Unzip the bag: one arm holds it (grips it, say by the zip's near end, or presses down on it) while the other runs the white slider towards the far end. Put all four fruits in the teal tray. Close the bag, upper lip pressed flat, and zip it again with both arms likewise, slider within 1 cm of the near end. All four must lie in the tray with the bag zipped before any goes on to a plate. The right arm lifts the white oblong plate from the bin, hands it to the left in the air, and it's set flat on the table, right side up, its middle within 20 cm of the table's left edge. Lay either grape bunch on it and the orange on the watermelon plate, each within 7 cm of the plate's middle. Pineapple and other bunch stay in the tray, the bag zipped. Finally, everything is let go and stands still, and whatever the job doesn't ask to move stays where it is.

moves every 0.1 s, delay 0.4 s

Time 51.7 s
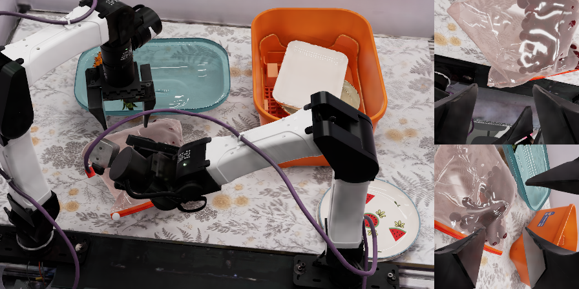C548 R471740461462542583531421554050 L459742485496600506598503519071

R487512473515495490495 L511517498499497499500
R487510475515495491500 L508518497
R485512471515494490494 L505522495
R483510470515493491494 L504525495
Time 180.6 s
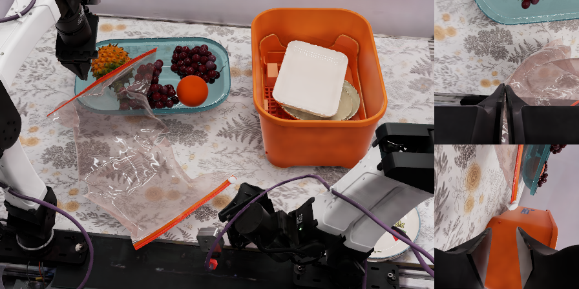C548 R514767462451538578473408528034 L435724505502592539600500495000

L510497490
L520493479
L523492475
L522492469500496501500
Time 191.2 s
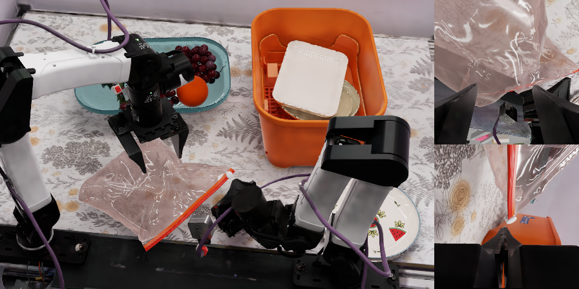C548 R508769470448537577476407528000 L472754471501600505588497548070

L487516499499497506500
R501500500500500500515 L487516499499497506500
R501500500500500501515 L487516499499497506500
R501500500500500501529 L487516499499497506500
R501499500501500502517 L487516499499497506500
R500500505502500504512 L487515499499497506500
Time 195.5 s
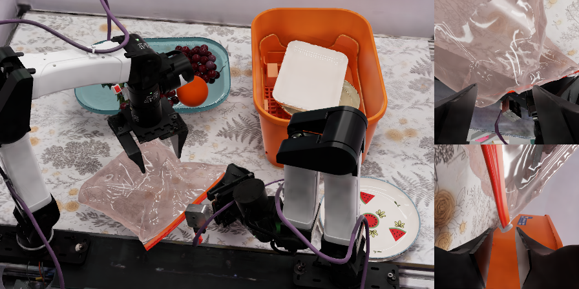C548 R507769476447531579482405525030 L472754471499600506588498548070

R503501504 L493512500499498504500
R503501504 L493512500499498504500
R504501503 L493512500499498503500
R504501503 L493511500499498503500
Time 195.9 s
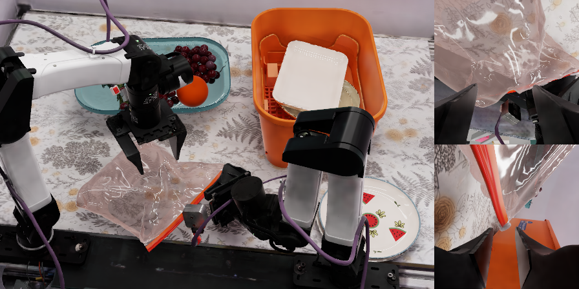C548 R505769476445531578482405525030 L471755471499600505588499548071

R505501502 L493511500499498503500
R505501502 L493511500499498503500
R505501502 L494511500499498503500
R505501502 L493511500499498503500
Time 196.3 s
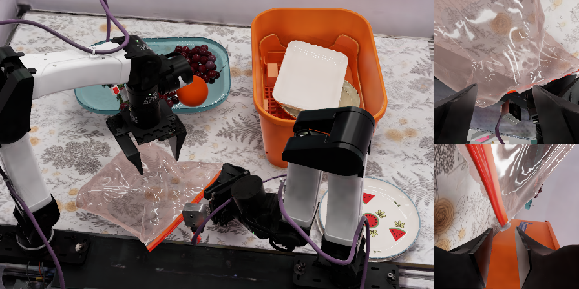C548 R505769477444531577482405526030 L471755471498600505588499548071

R505501502 L493511500499498503500
R502502503500498498500 L494511500499498503500
R500502504499494498500 L493511500499498503500
R497503505499490498500 L493511500499498503500
R496504505498488498500 L494511500500498503500
R497504501499490498500 L494511500500498503500
R499504498499493498500 L494511500500498503500
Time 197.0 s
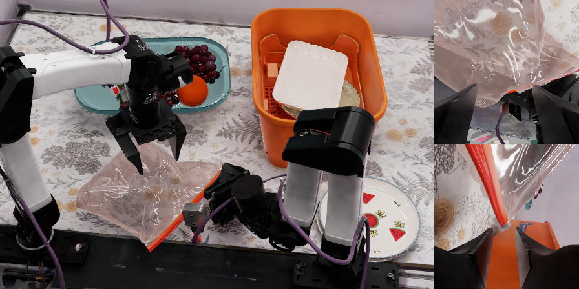C548 R504769477443532576481405525031 L471755471498600505588499548071

R501504496499496498500 L493511501500498504500
R502504496 L493511501500497504500
R502504496 L494511501500497503500
R502504495 L494511501500498504500
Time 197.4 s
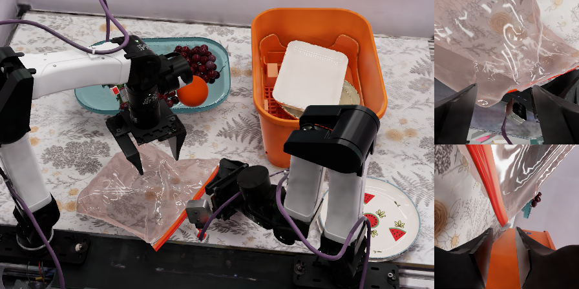C548 R503769480438533571478406525031 L471755471499600505587499548071

R502504495 L494511501500497503500
R502504496 L494511501500497504500
R502504496 L493511501500497504500
R502504496 L493511501500497504500
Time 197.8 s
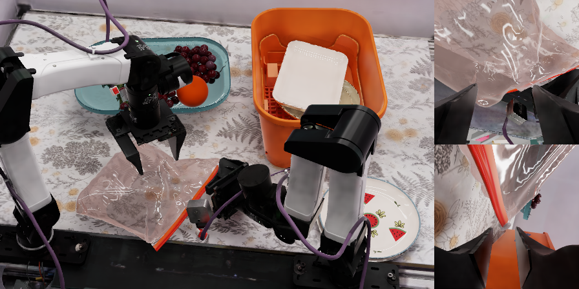C548 R503769480437533570478406525031 L471755471499600505587499548071

R502504497 L493511502500497503500
R503504498 L493511501500497503500
R503504499 L493511501500498504500
R502503499 L493511501500498504500
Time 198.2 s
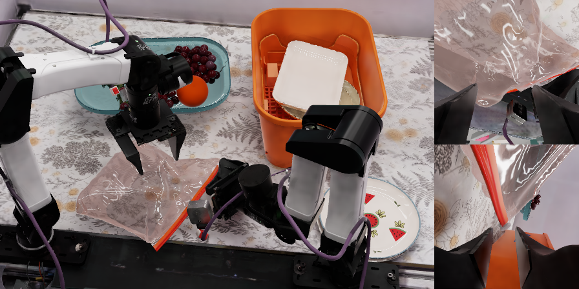C548 R503769479436533570477406524031 L471755471499600505587499548071

R502501502 L493511501500498504500
R504495506503505502500 L493511501500498504500
R506493509503506502500 L493511501500498504500
R505492508503506502500 L493511501500498504500
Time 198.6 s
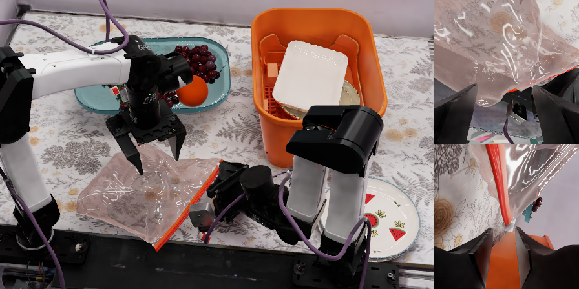C548 R502771477434536566474407526031 L471755471499600505587499549071

R505493507503506502500 L493511501500498504500
R505493507503505502500 L493511501500498504500
R503493506502504502500 L493511501500498504500
R501494504502502502500 L493511501500498504500
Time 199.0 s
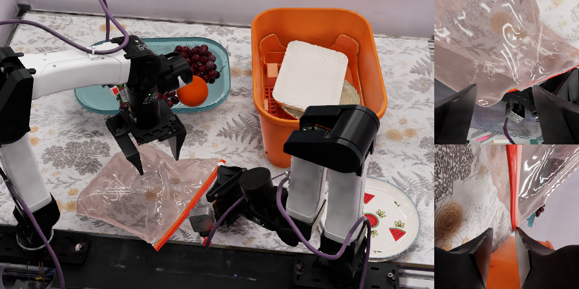C548 R502772477433537565474407526031 L471755471499600505587499549071

R499496502 L493511501500498504500
R498496501 L493511501500498504500
R498497501 L493511501500498504500
L493511501500498504500
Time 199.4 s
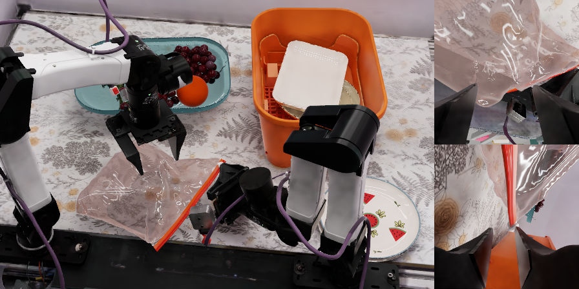C548 R504771478436535568475407525031 L471755471499600505587499549071

L493511501500498504500
L493511501500498504500
R497500502 L493511501500497504500
R495500505 L493511502500497504500
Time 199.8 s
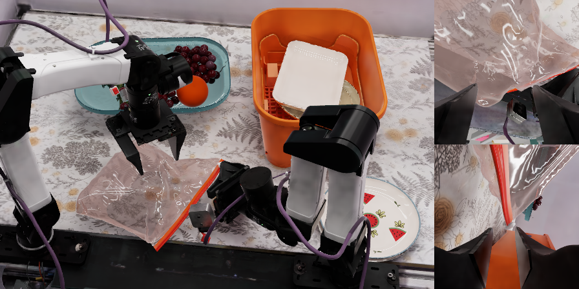C548 R503770478436534569476406524031 L471755471499600505587499549071

R495500505 L493511502500497504500
R494500507 L493511501500498504500
R493500508 L493511501500498504500
R493500507 L493511501500498504500
R492499504 L493511501500498504500
R492498502 L493511501500498504500
R492499500500497500500 L494511501500498504500
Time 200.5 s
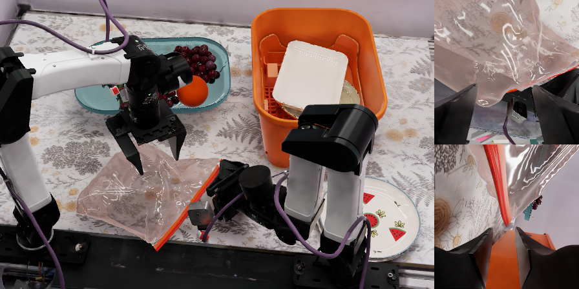C548 R504770480437534570477406525031 L471755471499600505587499549071

R492499500500497500500 L493511501500498504500
R492499500499497500500 L493511501500498504500
R492499500500497500500 L493511501500497504500
R493499499499497500500 L494511501500498503500
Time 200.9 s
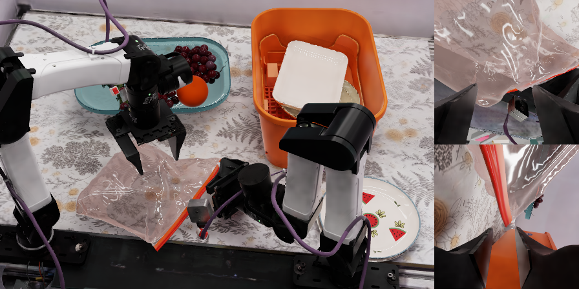C548 R504770481438534571477406525031 L471755471499600505587499549071

R495500498499497500500 L494511502500498503500
R496500497499497500500 L494511502500497503500
R496500497499497500500 L494511501500498503500
R496500497499497500500 L494511501500498503500
R497500498 L494511501500498503500
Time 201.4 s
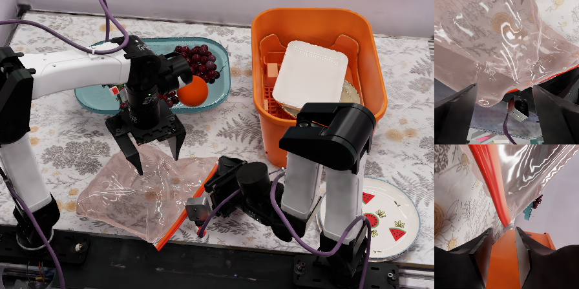C548 R503770482438534571477406525031 L471755471498600505587499549071

R497500498 L494511501500498503500
R497500498 L494511501500498503500
R497500498 L495511501500498503500
R497500498 L495511501500498503500
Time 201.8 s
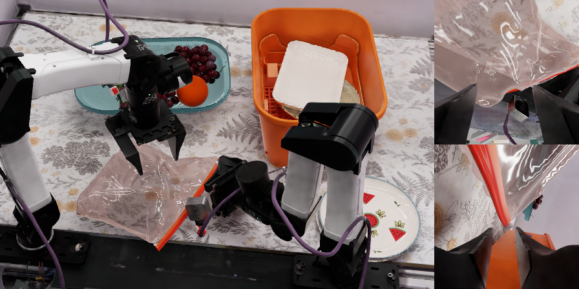C548 R503770482438534570477406525031 L471755471498600505587499549071

R497500498 L494511501500498503500
R498500498 L494511501500498503500
R498500498 L494511501500498503500
R498500498 L495511501500498503500
R498500498 L495511501500498503500
R498501498 L495511501500498503500
R498500499500499501509 L495511501500498503500
R498500499500499501509 L494511501500498503500
R499500499500499501507 L495511501500498503500
R502500501 L495511502500498503500
R503499502 L495511502500498503500
R504500502 L495511502500498503500
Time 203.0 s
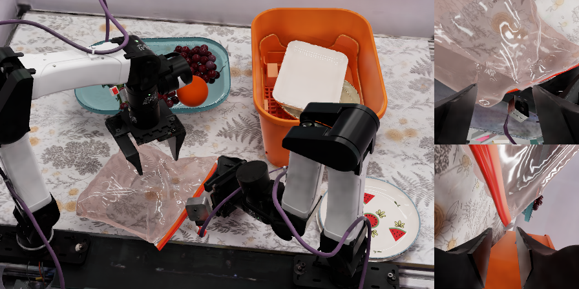C548 R501770481435535568476406526039 L470755470498600505587499549071

R504500502501503500510 L496511501500498503500
R504500502501503500510 L496511501500498503500
R504499502501503500507 L496511502500498503500
R504497503502503500500 L496511502500498503500
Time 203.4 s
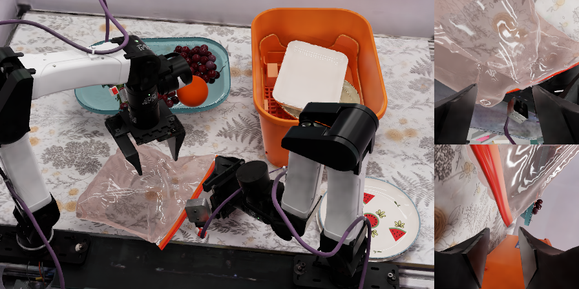C548 R501770481435535568477406526039 L470755470498600505587500549071

R504497503501503500500 L496511502500498503500
R505498503501503500500 L496511502500498503500
R505499504501503499500 L496511502500498503500
R504499506501503499500 L496511502500498503500
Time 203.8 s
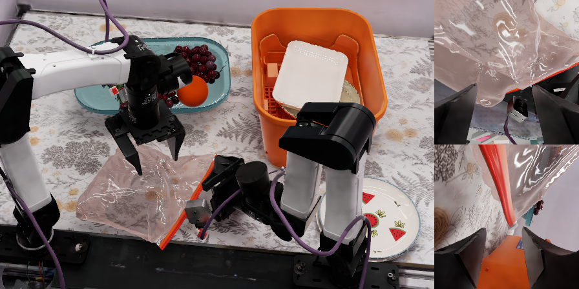C548 R501770481435535567476406526048 L470755470498600504587500549071

R503500506500503499500 L496511502500498503500
R502500507500503499500 L496511502500498503500
R501500507 L496511502500498503500
R501501507 L496511502500498503500
R502503505500502498500 L496511502500498503500
R504504505499502498500 L496511502500498503500
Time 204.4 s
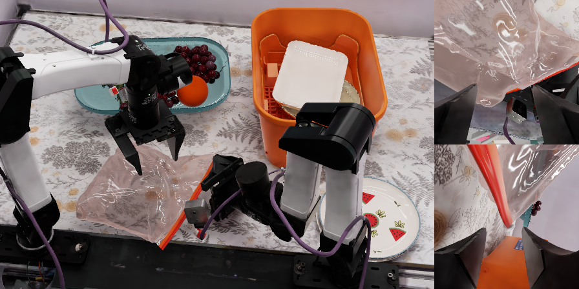C548 R500769481434533567477406525048 L470755470498600504587500549071

R505505504499502497500 L496511502500498503500
R505505504499502497500 L496511502500498503500
R505506504499503497500 L496511502500498503500
R505505504499502497500 L496511502500498503500
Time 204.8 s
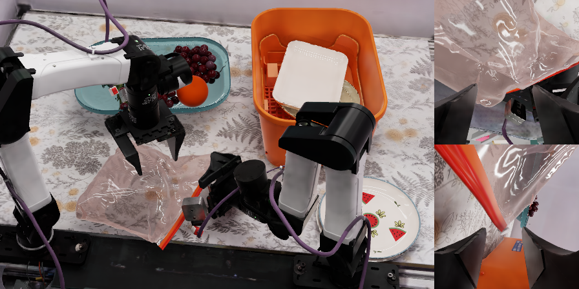C548 R499768481433532567478405524048 L470755470498600504587500549071

R504505503499502498500 L495511502500498503500
R504504503 L495511502500498503500
R502503501 L496511502500498503500
R501502500 L496511502500498503500
L496511502500498503500
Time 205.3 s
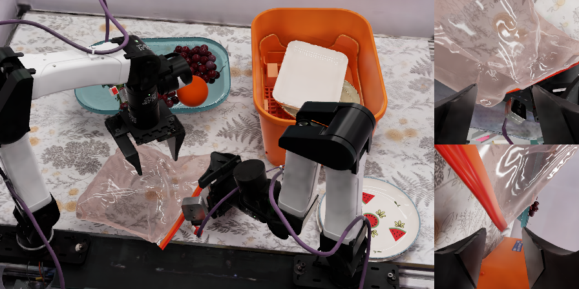C548 R499769482435533568477406524048 L470755470498600504587500549071

L496511502500498503500
L496511502500498503500
L496511502500498503500
R499499501500498500500 L496511502500498503500
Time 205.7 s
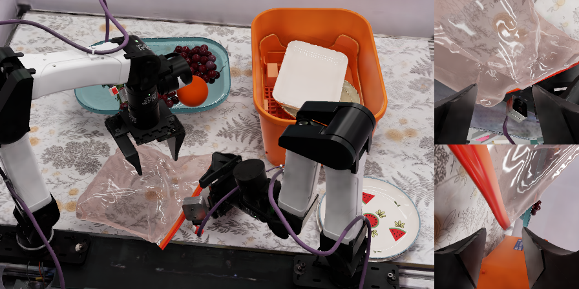C548 R500770482435534568476406525048 L470755470498600504587500549071

R497499502500497500500 L496511502500498503500
R496499503500495500495 L496511502500498503500
R494499502500493501495 L496511502500498503500
R493499501500491501495 L496511502500498503500
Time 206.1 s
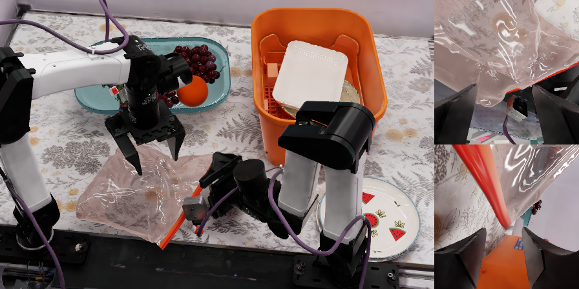C548 R500770482436534568476406525048 L470755470498600504587500549071

R492499500500490501495 L496511502500498503500
R490497500500489501495 L496511502500498503500
R489497499500489501494 L496511502500498503500
R490498497500491501500 L496511502500498503500
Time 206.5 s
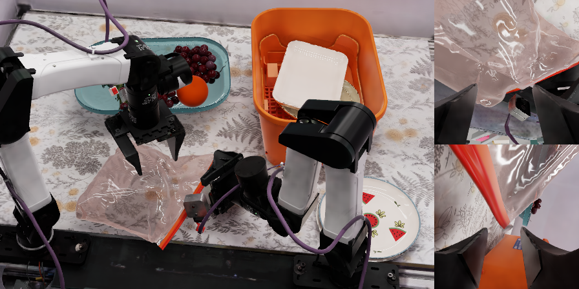C548 R501770484435535568475406525044 L470755470498600504587500549071

R491499496500492501500 L496511502500498503500
R493500495499494501491 L496511502500498503500
R493500495499494501495 L496511502500498503500
R493500494499495501491 L496511502500498503500
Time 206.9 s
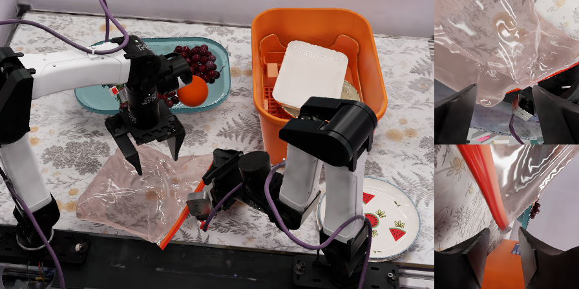C548 R500769486432534564474406523037 L470755470498600504587500549071

R494503494498495500491 L496511502500498503500
R494503494498495500495 L496511502500498503500
R495503494498495500491 L496511502500498503500
R495503494498495500495 L496511502500498503500
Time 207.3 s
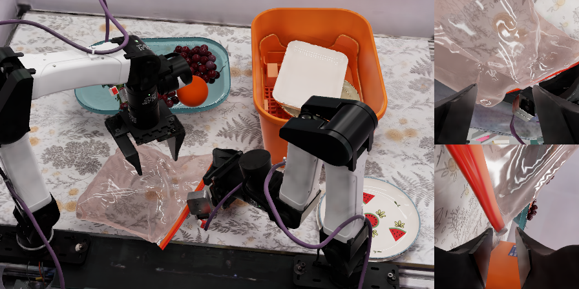C548 R499769486431533564475406522031 L470755470498600504587500549071

R495503494498496500495 L495511502500498503500
R496503495498497500495 L496511502500498503500
R497503495498497500506 L496511502500498503500
R497503495498497500500 L496511502500498503500
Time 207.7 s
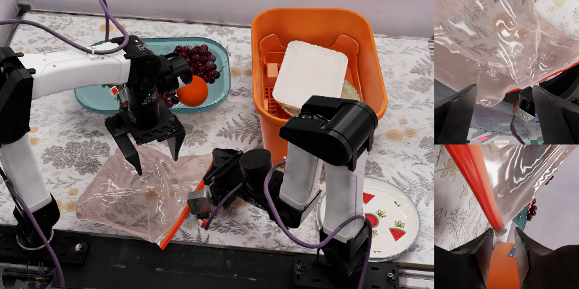C548 R499768486430533563475406521029 L470755470498600504587500549071

R497503495498497500500 L495511502500498503500
R497503495499497500500 L496511502500498503500
R497503495 L496511502500498503500
R497503495 L496511502500498503500
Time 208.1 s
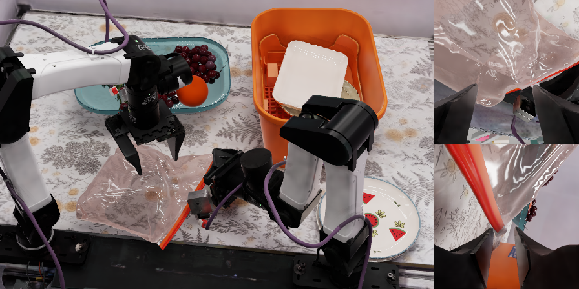C548 R499768486430533563475406521029 L470755470498600504587500549071

R497503495 L496511502500498503500
R497503495 L496511502500498503500
R497503495 L496511502500498503500
R497503495 L496511502500498503500
R497503495 L496511502500498503500
R497503495 L496511502500498503500
R498504495 L496511502500498503500
R498505495 L496511502500498503500
R498506495 L496511502500498503500
R499507495 L496511502500498503500
R499507494 L496511503500498503500
R499507494 L496511503500498503500
R500507494498498498500 L496511503501498502500
R500507494498498498500 L496511503501498502500
R500507494498498498500 L496511503501498503500
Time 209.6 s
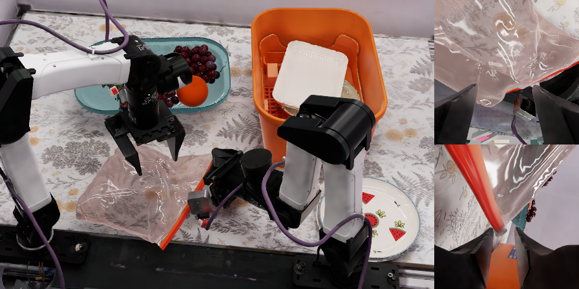C548 R499768487429532563476405521029 L470755470498600504587500549071

R500507494498498498500 L496511503501498502500
R500507494 L496511503501498502500
R500507494498498498500 L496511503501498502500
R501506495 L497511503501498502500
R501506495 L497511503501498502500
R501506495 L497511503501498502500
R501506495 L496511503501498502500
R501507495 L496511503501498502500
R501506495 L496511503501498502500
R501506495 L497511503501498502500
R501506495 L497511503501498502500
R501507495 L497511503501498503500
R501503497499499499514 L497511503501498502500
R501500500500500500505 L496511503501498502500
R502501498 L496511503501498502500
R507500500501502499493 L496511503501498502500
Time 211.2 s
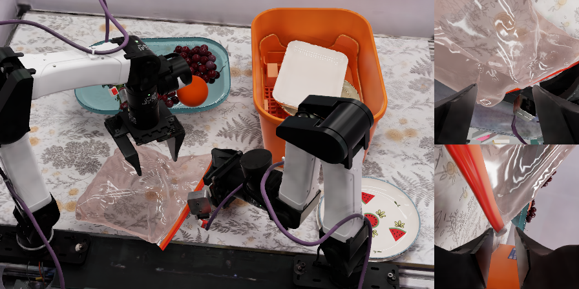C548 R499768486429532563476405521030 L470755470498600504587500549071

R509502498500501498494 L496511503501498503500
R510504497499500498495 L496511503501498503500
R511506495499499497495 L496511503501498503500
R512507495498499496495 L496511504501498503500
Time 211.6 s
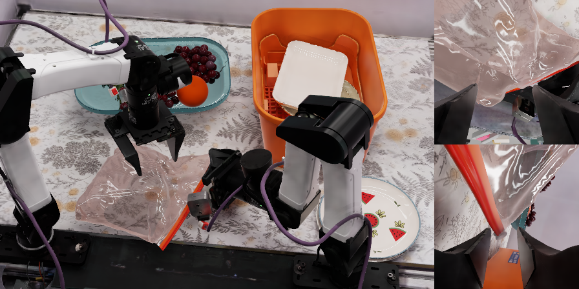C548 R497769485427532560476405521035 L470755470498600504587500549071

R512508497499500496495 L496511504501498503500
R511508498499501496506 L496511504501498503500
R510508500500503496500 L496511505502498503500
R510508501500503496500 L496511505502498503500
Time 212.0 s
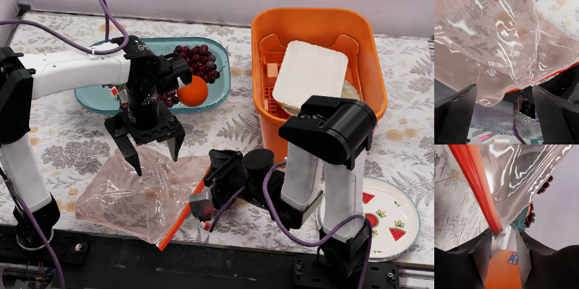C548 R498768484425532558476405521032 L470755470498600503587500549071

R510508501500503496500 L496511505502498503500
R510508501500503496500 L496511505502498503500
R510508501500503496500 L496511505502498503500
R509507502499503496500 L496511506502498503500
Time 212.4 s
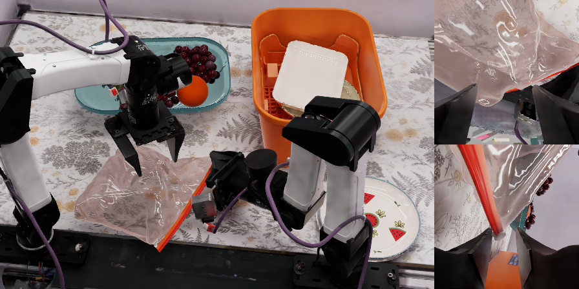C548 R498768483424532557476405521032 L470755470498600503587500549071

R509507503499504496500 L496511506502498503500
R508507503499504496500 L496511506502498503500
R508507503498504497500 L496511505502498503500
R508507503498504497500 L496511505502498503500
R507506503499504497500 L496511505502498503500
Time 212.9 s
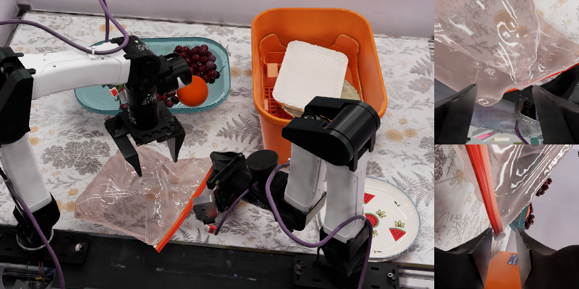C548 R498768483424532556475405520032 L470755469498600503587500549071

R507505503499504497500 L496511506502498503500
R507505503499503498500 L496511506502498503500
R507505503499504498500 L496511506502498503500
R506505503499503498500 L496511505502498503500
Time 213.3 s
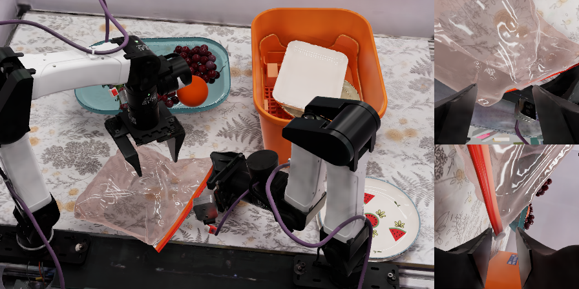C548 R498768483424532556475405519032 L470755469498600503587500549071

R505505502499503498500 L496511505502498503500
R505505502499503498500 L496511505502498503500
R505505502499503498500 L496511505502498503500
R505504502499503498500 L496511505502498503500
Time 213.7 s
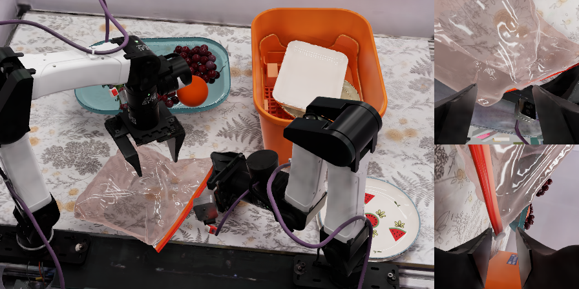C548 R498768483424532556474405519032 L470755469498600503587500549071

R504504502499502498500 L496511505502498503500
R504504502 L495511506502498503500
R504504502 L495511506502498503500
R504504502 L495511505502498503500
R504503501 L495511505502498503500
R503503501 L495511505502498504500
R503503501 L495511505502498504500
R502502501 L494511506503498504500
L493511507503498504500
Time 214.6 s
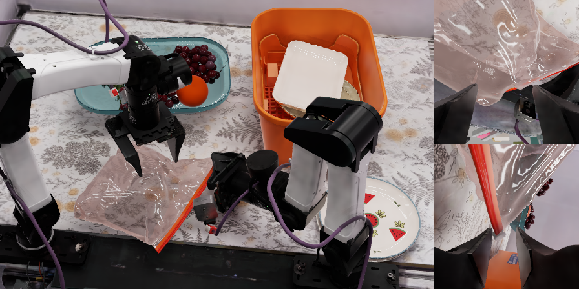C548 R499768483424533557474406520032 L471755469499600502587500549071

L492512507503498505500
R497499499 L491512508504498506500
R496498499 L490513508504499507500
R495497499500498503500 L489513508504499507500
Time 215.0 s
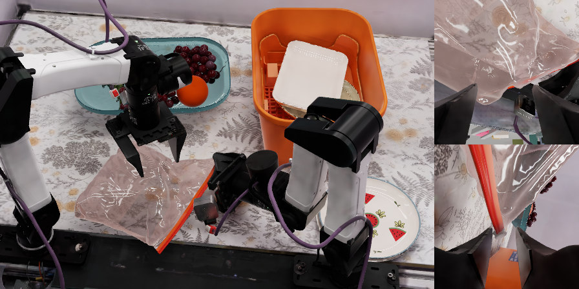C548 R500770483427535558472406521032 L472755469501600501587499549071

R494496499500497503500 L488513509505499507500
R493495498500497503500 L487513510505499508500
R491495497500496504500 L486513510505499508500
R491494497500495504500 L486513510505499508500
